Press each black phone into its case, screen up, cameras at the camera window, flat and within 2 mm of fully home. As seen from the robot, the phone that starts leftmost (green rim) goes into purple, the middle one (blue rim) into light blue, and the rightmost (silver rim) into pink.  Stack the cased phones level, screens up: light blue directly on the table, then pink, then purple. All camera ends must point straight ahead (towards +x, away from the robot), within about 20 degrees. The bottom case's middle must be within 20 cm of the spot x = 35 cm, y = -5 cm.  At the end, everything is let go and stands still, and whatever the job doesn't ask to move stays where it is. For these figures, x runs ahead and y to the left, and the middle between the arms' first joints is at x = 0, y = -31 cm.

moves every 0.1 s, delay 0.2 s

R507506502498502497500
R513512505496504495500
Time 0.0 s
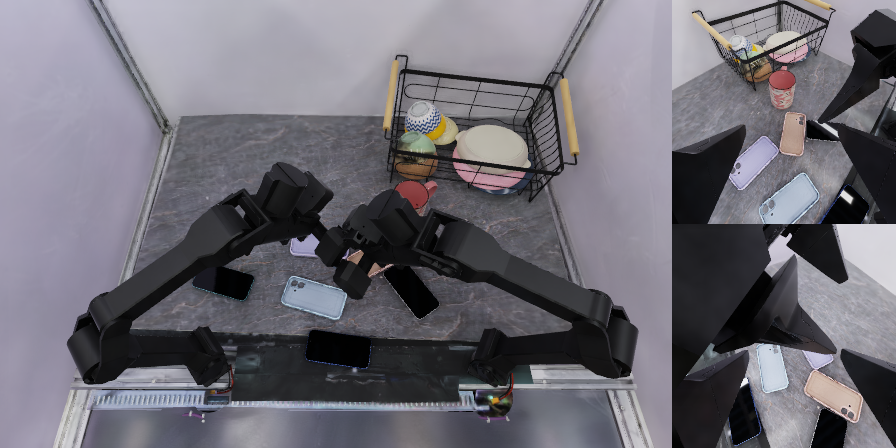C561 R499670335436567538551499586086 L496666348561564547562498422087

R531527510491509489500
R545541514487514483500
R556547517483518480500
R557549518482520480500
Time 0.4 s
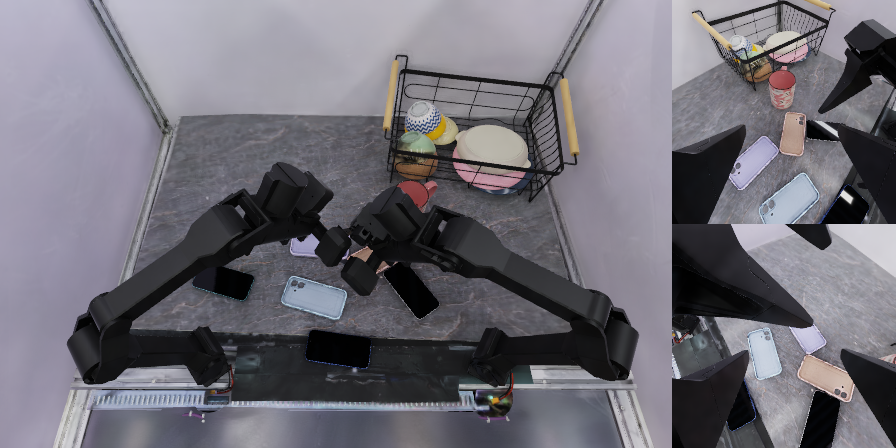C561 R511679339452579537561500579086 L496666348561564547562498422087

R558549517480523482500 L500507495499502503500
R558549517479524483500 L500514490498504505500
R556547516478525486500 L501533477495509512500
R553545515478525487500 L501547466493513518500
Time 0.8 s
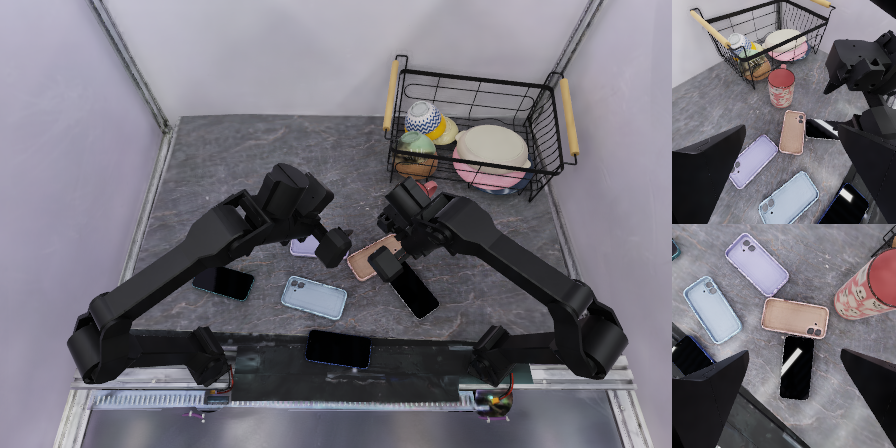C561 R537701346487597520585500553086 L496670345559568543559499419087

R537531511485518492500 L501557458492517522500
R524520507490511495500 L500559457492518522500
R509508503496504498500 L500559457493520523500
R503503501 L500559457494521523500
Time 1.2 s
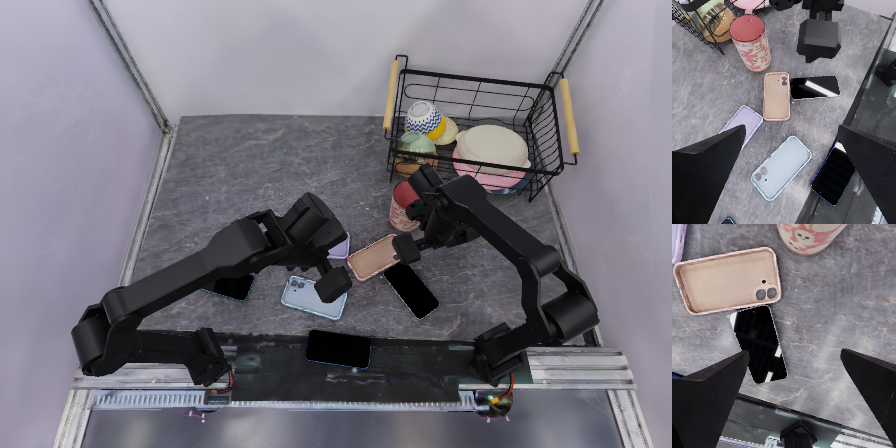C561 R551713350500600501595499532086 L496692328544587521538503407087

L500559457495522523500
L500560456495522523500
L500556459496522522500
L500553461496521521500
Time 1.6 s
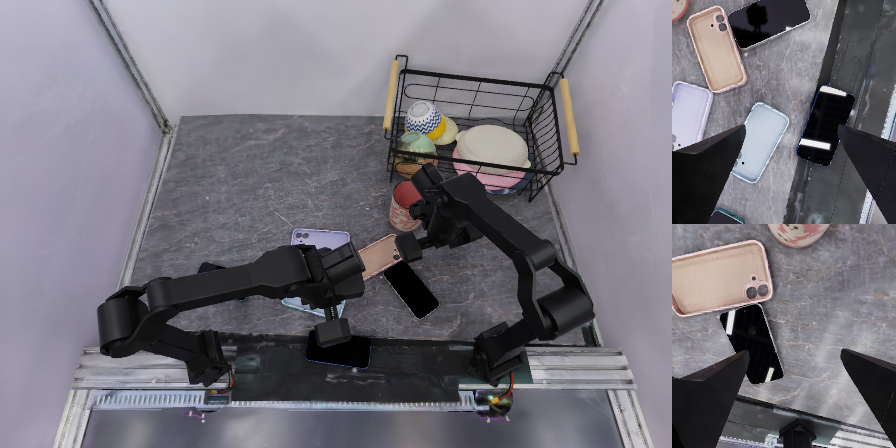C561 R551713350501600501595499532086 L495715311518598504506503400087

L499538472497515515500
L500524482499510509500
L501509493500504504500
L501502498
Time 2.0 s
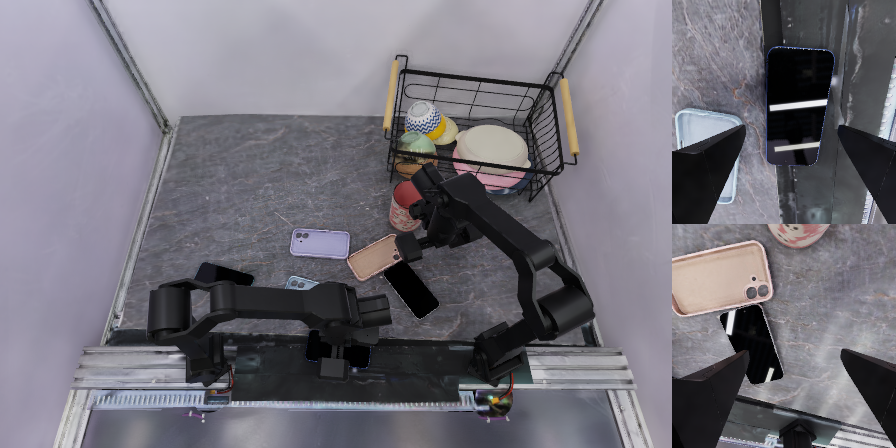C561 R551713350500600501595499532086 L495729301499600499487499401087

L501499501
hold
hold
hold
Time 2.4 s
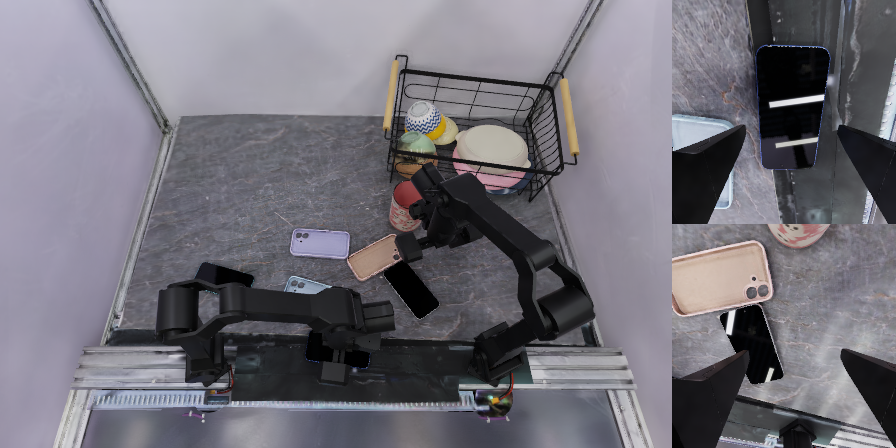C561 R551713350500600501595499532086 L495729300498600499487499401087

L501507500500501500500
L500514500500502500500
L499516500
L500514500
L500510500
L500506500
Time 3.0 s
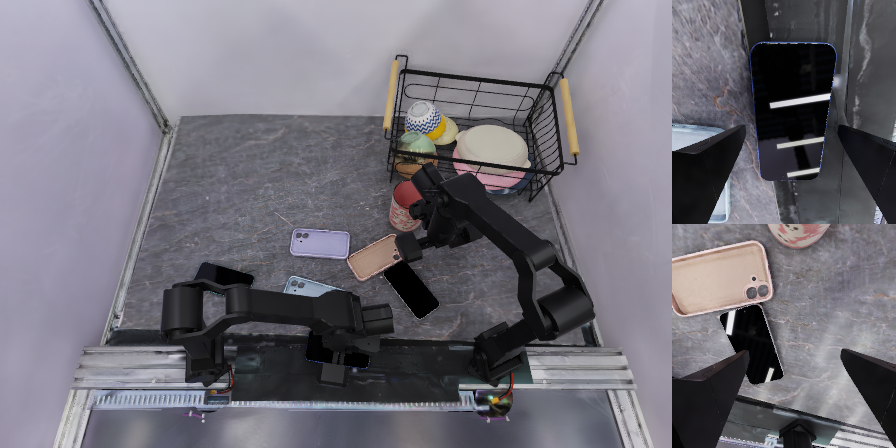C561 R551713350500600501595499532086 L495735300498600499485499401087

L500503500
hold
hold
hold
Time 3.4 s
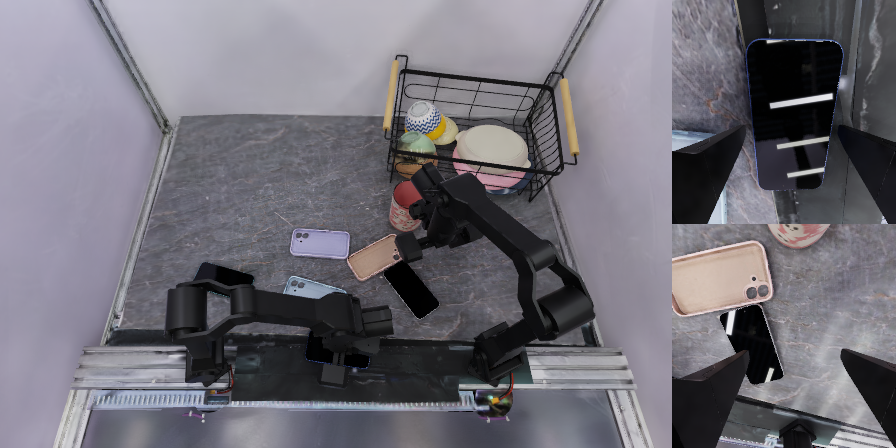C561 R551713350500600501595499532086 L495736300498600499485499401087

hold
L500500500500500500474
L500499500500500500474
L500499500500500500488
L500499500500500500493
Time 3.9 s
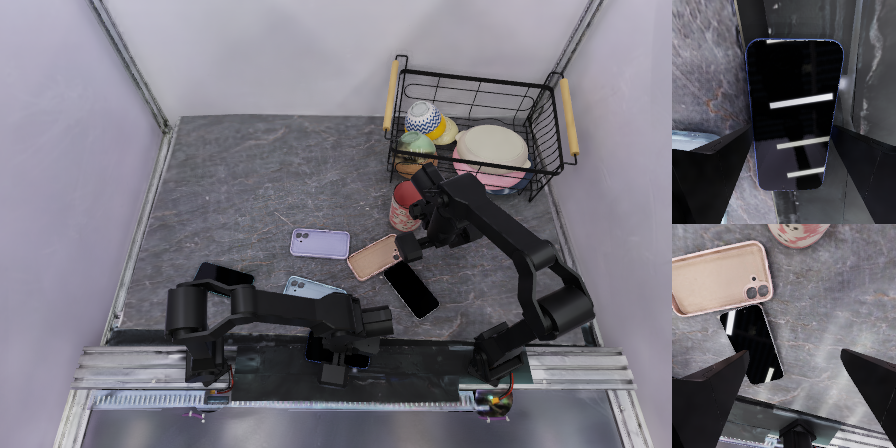C561 R551713350500600501595499532086 L495736300498600499485499401068

L500489500500501500493
L499478500500500500493
L493470510500502499490
L486469519500504499490
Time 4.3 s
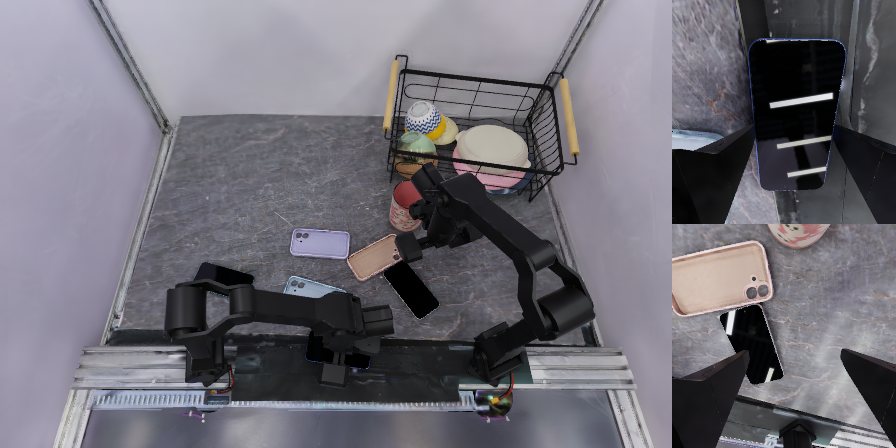C561 R551713350500600501595499532086 L494731301498600499484498401068

L474482537501506500490
L466495547501507500504
L461505552500507501500
L463507551500506501500
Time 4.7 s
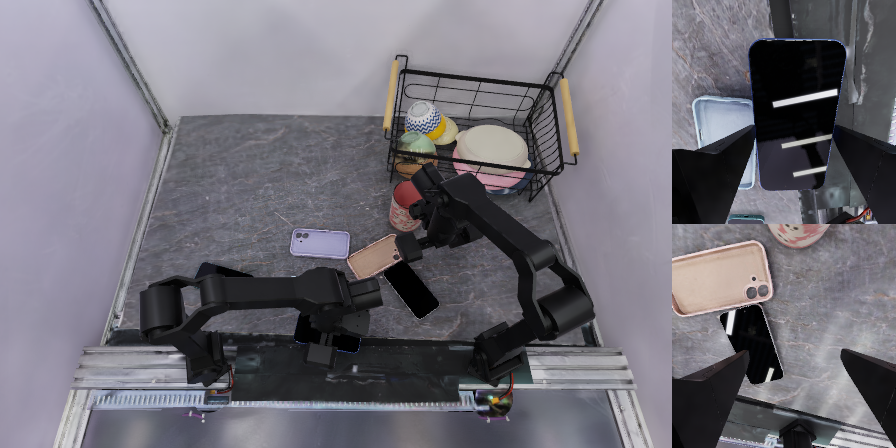C561 R551713350500600501595499532086 L485725313498600498478498402067

L473507536501504500500
L483505522
L494502509
L498500503
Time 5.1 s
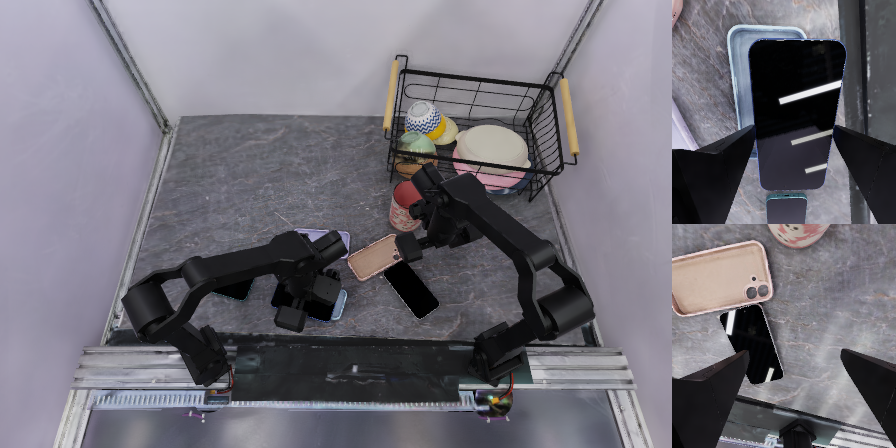C561 R551713350500600501595499532086 L474728328498600499472498404068

hold
L500500500499500500490
hold
L501499501500500500504
